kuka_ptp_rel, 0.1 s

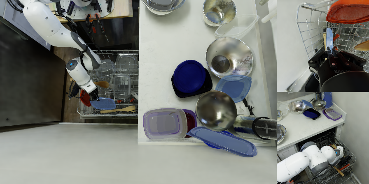R joints -12 67 12 -93 -18 189 -77, 734 34 -232, 49 14 -86, -87 10 -48, 8. Camera 859 327 752, -15 2 -99, 9 100 0

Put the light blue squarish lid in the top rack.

PTP_REL {A1 -0.10, A2 0.25, A3 0.10, A4 0.27, A5 -0.08, A6 0.03, A7 -0.07}
GRIP(0.0)
